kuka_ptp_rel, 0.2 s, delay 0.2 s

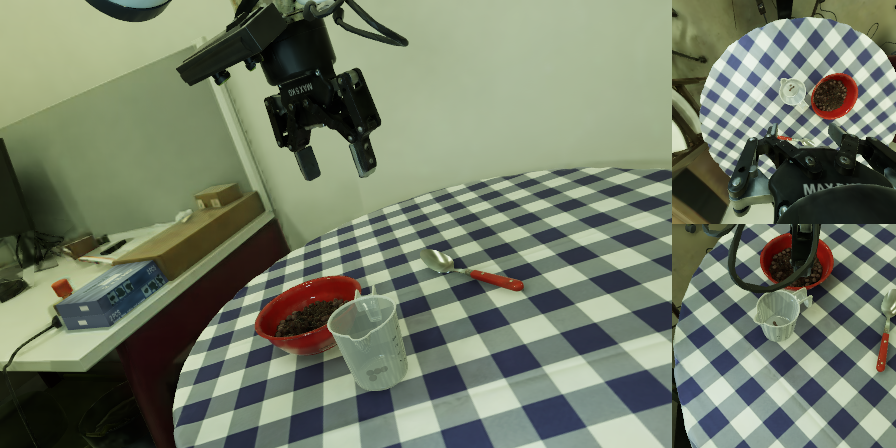R joints -7 6 0 -130 0 137 4, 531 -61 239, 1 1 -100, 18 98 1, 88. Camera 149 -384 348, 70 65 -30, 56 -76 -32

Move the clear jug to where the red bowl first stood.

PTP_REL {A1 -0.02, A2 0.12, A3 0.04, A4 0.08, A5 0.00, A6 0.03, A7 0.02}
